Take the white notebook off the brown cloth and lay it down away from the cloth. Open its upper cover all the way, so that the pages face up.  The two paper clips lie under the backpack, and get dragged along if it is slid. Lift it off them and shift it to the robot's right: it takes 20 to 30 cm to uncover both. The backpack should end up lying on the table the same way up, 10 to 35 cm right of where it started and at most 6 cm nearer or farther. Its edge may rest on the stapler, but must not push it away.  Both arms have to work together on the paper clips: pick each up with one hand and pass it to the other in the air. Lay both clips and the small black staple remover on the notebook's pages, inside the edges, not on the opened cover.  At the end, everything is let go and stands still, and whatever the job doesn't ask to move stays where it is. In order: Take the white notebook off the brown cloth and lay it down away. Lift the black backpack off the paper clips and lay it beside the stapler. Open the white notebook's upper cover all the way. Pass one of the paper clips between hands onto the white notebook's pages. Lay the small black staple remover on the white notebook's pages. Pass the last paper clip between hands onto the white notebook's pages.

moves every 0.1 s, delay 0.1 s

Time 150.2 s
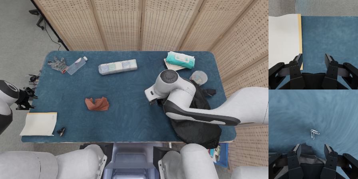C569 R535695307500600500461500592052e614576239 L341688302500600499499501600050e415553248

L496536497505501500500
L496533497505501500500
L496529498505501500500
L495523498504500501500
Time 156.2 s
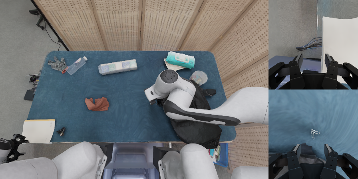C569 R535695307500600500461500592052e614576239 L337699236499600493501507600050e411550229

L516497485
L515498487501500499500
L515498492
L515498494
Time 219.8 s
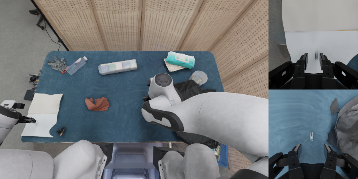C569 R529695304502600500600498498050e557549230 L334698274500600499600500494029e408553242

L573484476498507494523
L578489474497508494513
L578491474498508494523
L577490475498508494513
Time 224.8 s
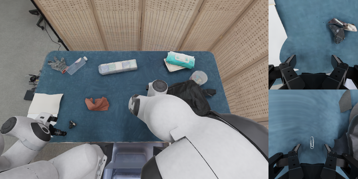C569 R529711304502600500600498499050e527557237 L378710258506600495597493478078e416549231

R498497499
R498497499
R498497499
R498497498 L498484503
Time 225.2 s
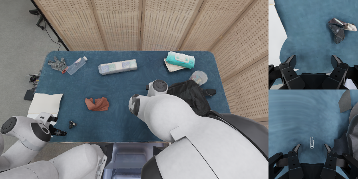C569 R529711304502600500600498499050e527557237 L378710258506600495597493478078e417548230

R498496497 L495469506
R498497497 L500466509498488499500
R499498496 L504466511496477499500
R500499495 L513476513493466499500
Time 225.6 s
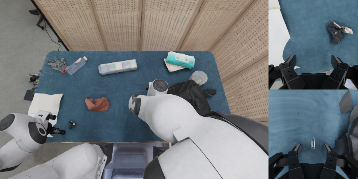C569 R528710304500600501600500499050e528557237 L378705260506600494598493484078e420547224

R501500495 L520486513489461499500
R501501494 L524494512487457498500
R501501494 L525499512486455497500
R501501494 L525500514486454496500
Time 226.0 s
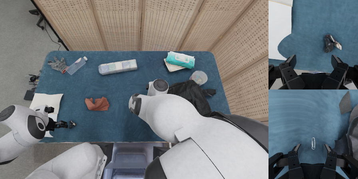C569 R528710305500600501600500499050e528556237 L384700264509599488597494524078e426547218

R501501494 L525500515486454496500
R500501495 L524504515487457496500
R500500497 L522509514488460497500
L517520509492473498500
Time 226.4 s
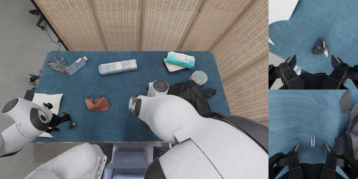C569 R529710303500600500600500499050e528556237 L391699267517597485575497566078e427547220

L512529504495485499500
L507533502498493500500
L504534500499497501500
L504527499
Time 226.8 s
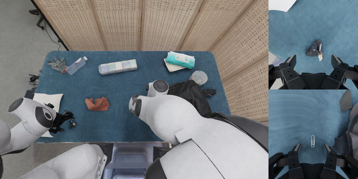C569 R529710303500600500600500500050e529556236 L394703269519597485562500578078e424547227

L504519499
L504512500
L503507502
L503506503
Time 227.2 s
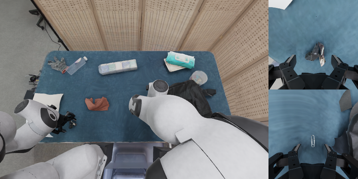C569 R529710303500600500600500499050e529556236 L394708268518597484562501579078e421548233

L502505502
L501505501
L499504500
L498502501
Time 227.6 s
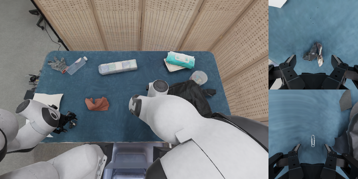C569 R529710303500600500600500499050e529556236 L395709268519597484562500579078e421548235

L498501501
L498499501
hold
hold
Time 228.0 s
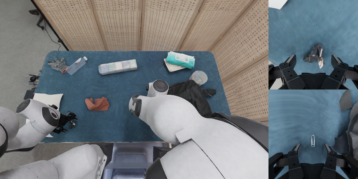C569 R529710303500600500600500499050e529556236 L395709269519597484562501578078e420549236

hold
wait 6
R500501501 L501499500500500500463
L501499500500500500463
R500502501 L501499500500500500466
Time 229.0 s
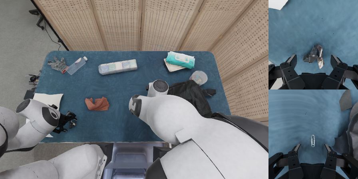C569 R529710303500600500600500499050e529556236 L395709269519597484562501578067e420549236

R500503502 L501499500500500500481
R500503502
R501502502
R502502503
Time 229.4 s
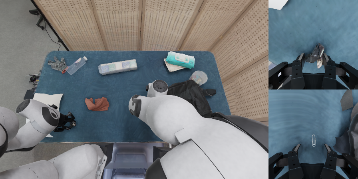C569 R528710303500600500600500500050e529556236 L395709269519597484562501578040e420549236

R502502503
R501502503
R501502503
R500501503
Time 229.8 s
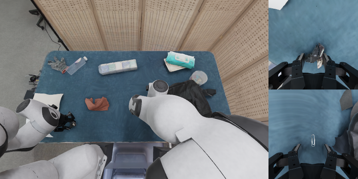C569 R529710303500600500600500499050e529556237 L395709269519597484562501578040e420549236

R500501503
R500501503
R500501503
R501501502
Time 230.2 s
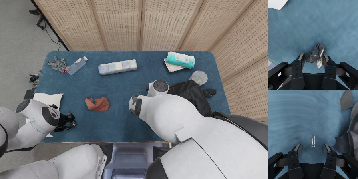C569 R528710303500600500600500499050e529556237 L395709269519597484562501578040e421549236

R501502501
R502502501
R501502500
hold
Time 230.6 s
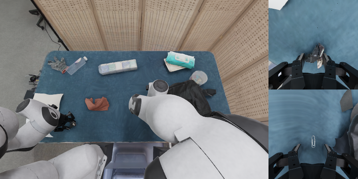C569 R529710303500600500600500499050e528556237 L395709269519597484562501578040e421548236

hold
hold
hold
hold
R500499500501500500460
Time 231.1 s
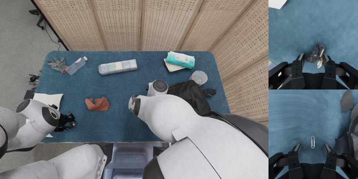C569 R529711303501600500600499499050e528557237 L395709269519597484562501578040e421548236

R500499500501500500460
R500499500501500500460
R500499500501500500467
R504499499500501499482
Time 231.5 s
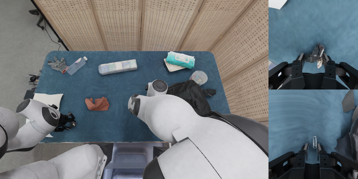C569 R528710304500600500600500499013e528557237 L395709269519597484562501578040e421548236

R504498498500501499491
R504498498500501499494
R504498498500501499494
R503498497500500499494
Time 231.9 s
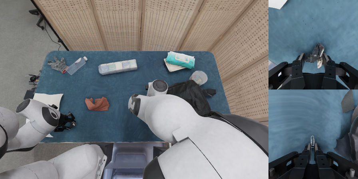C569 R528710304500600500600500499006e528557237 L395709269519597484562501578040e421548236

R502498497
R502498497
R502499496
R502499496
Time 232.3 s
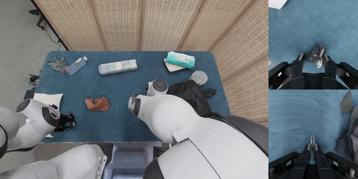C569 R528710304501600501600499499006e528557237 L395709269519597484562501578040e421548236

R501500496
R500499497
R499499498
R498498499
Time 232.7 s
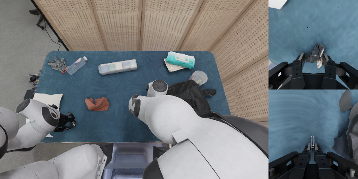C569 R529710303502600500600498499006e528556236 L395709269519597484562501578040e421548236

R498498500
R498498500
R498498500
R498498500
R498498500
R499498500
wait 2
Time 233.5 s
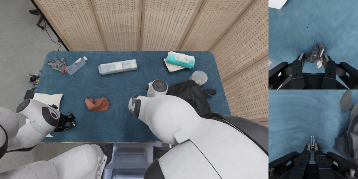C569 R528710303501600500600499499006e528556236 L395709269519597484562501578040e421548236

hold
hold
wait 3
R500485501 L498489501
R500469501 L497479502
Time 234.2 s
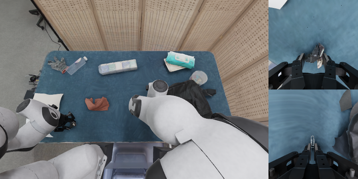C569 R529709303501600500600499500006e530555235 L395709269519597484562501578040e421548235

R487458499500501508494 L490467504
R471454493498502517494 L483457504
R447459488497501532494 L464461503
R431462487496501543494 L449468502
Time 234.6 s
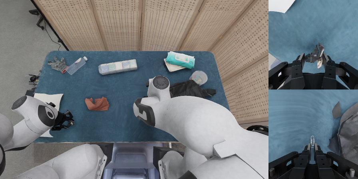C569 R527699306500600504600500500006e543551231 L393702270518597484563502578040e424547228

R422463490496499550494e607508517 L434482499
R418463495498499552494e613526531 L425494496499500497500
R418462500499499552494 L420503494497501497500
R418460503500500552494 L416510493496502496500
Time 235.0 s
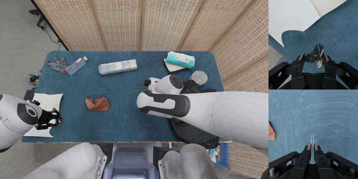C569 R507690303458591501591542499006e573552235 L377693272517598488561499580040e424547223

R416458505500501554494 L422518494495502496500
R416455508500502555494 L429524496495502496500
R417452511499503557494 L451534498496502495500
R418451516499504557494e581690556 L470542499496501495500
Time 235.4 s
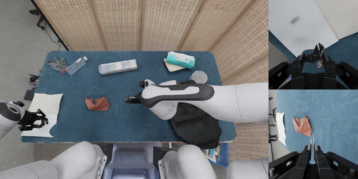C569 R485681299423563499563577502006e602575250 L356695271516598487561501579040e416549233

R427454521499505553494e552690542 L484542499497501495500
R435459525499506548494e525682528 L490539500498501497500
R451467527500506539494 L492528501
R465476530500507530494 L492519502
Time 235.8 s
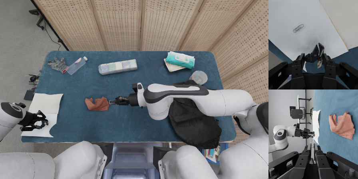C569 R461668296401516496516599499006e619622263 L352704270518597483561503579040e408553244

R482486531501507518494 L492512503
R495494532502506508494 L492508503
R502499531503505502494 L492508503
R506503529504505499494 L493508502502501498500
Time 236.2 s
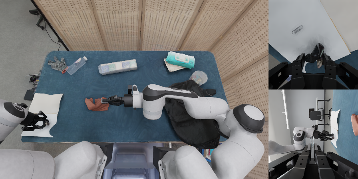C569 R455664297400499498499600496006e618644263 L352705270518597483561503579040e407554246

R507504528505504498494 L494508501
R507504527505504498494 L495508499
R506503524504503498494 L496506499
R504502516502502499494 L498503500
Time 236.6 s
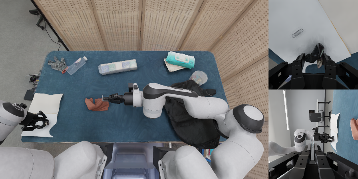C569 R456665302400499501499600498006e618645263 L351707270519597484562501578040e406555247

R502501506
L501498501
R499501496 L501497501
R499501495 L501497500
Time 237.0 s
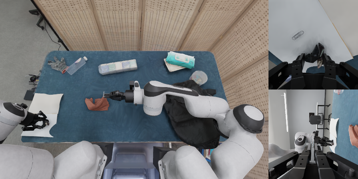C569 R456665305400500503500600500006e618644263 L350708271519597484562501578040e405556249

R500501496 L502497500
R501501497 L502497500
R502501498 L502497500
R502500498 L502497500
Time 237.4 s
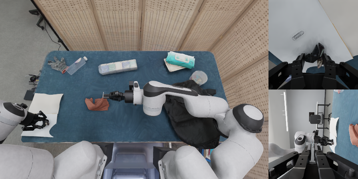C569 R456665305400500503500600500006e617644264 L350708271519597484562501578040e405556249

R502500498 L502497500
L502497500
L502497500
L502498499
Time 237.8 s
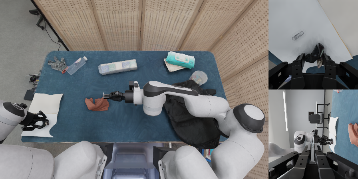C569 R456665304400501502501600500006e618643264 L350708271519597484562501578040e405556248

L503499498
L503500498
L502500498
hold
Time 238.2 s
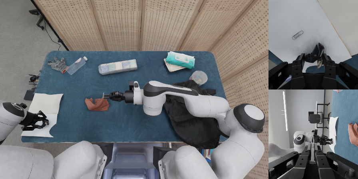C569 R456665304400501502501600500006e618643264 L350707271519597484562500578040e405556248

hold
hold
hold
L500500500499500500521
L500500500499500500521
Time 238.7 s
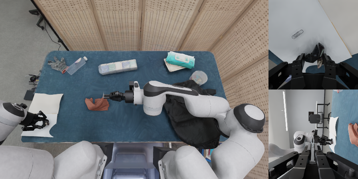C569 R456665304400501502500600500006e618643264 L351707271519597484562500578041e405556248

L500500500499500500519
L500500500499500500506
hold
hold
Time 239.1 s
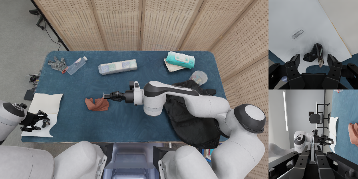C569 R457665304400500502500600500006e618643263 L351707271519597484562500578061e405556248

hold
hold
hold
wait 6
L496483501
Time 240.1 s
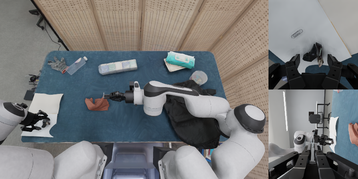C569 R457665304400500502500600500006e618643263 L351707271519597484562501578061e406555247

L495465502
L498451506502500499500
L503443510504500498500
L528450518510504488495
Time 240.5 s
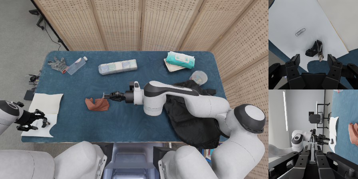C569 R457665304400500502500600500006e618643263 L350700271520596482562501578061e408553244

L550460525515508480495
L568471532520511473493
L576479536523512470500
L579483538524513469493
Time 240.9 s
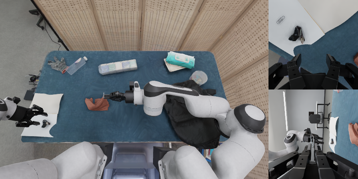C569 R457665304400500502500600500006e618643263 L363687277538592491565480573055e415549235

L580483538524513469500
L579482538524512469492
L578482539524512469500
L577484539525511469493
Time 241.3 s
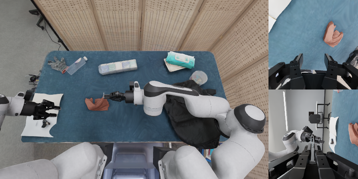C569 R457665304400500502500600500006e618643263 L388680287567575502560445557047e416549235

L576487539524511469500
L575490538524511469493
L575491539524511468500
L574491540524511468493
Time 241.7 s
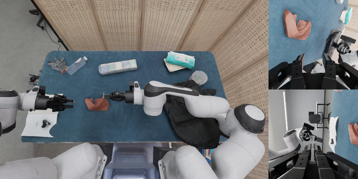C569 R457665304400500502500600500006e618643263 L415671297590544505540415533037e415551242

L572490542524510468500
L564492540522509471494
L556494538520508473500
L541498533516505479500
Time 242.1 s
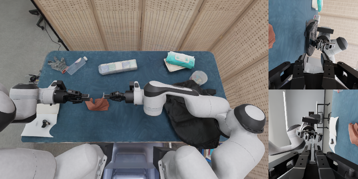C569 R457665304400500502500600500006e618643263 L435666304599517500517403515032e413555252

L529500529514502484500
L515503523510499490500
L505504518508497494500
L500504515506496496500
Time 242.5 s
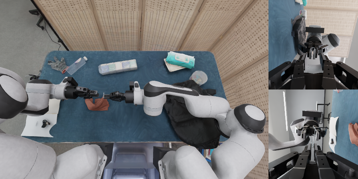C569 R457665304400500502500600500006e618643263 L445664308600502494502400506031e411560261

L498503513506496497500
L498504513505496497500
L498505513505496497500
L499505511504496498500
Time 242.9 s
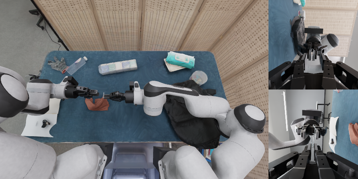C569 R457665304400500502500600500006e618643263 L445664309600501495501400504031e411561262

L499505507502497498500
L499503504
hold
hold
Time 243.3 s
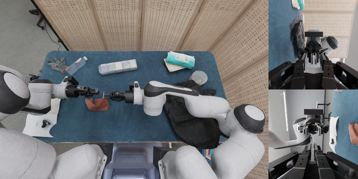C569 R456665304400500502500600500006e618643263 L445666312600499497499400501031e410562264

L500497500
L500497499
L501498499
L501498499
L501498499
L501498499
L501498499
L501498499
L511498498
L522498497
L531499496
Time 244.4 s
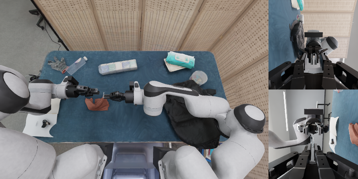C569 R457665304400500502500600500006e618643263 L446665312600498497498400501031e410562264

L538501495
L530503495
L519504495500500503500
L509504496500499504500
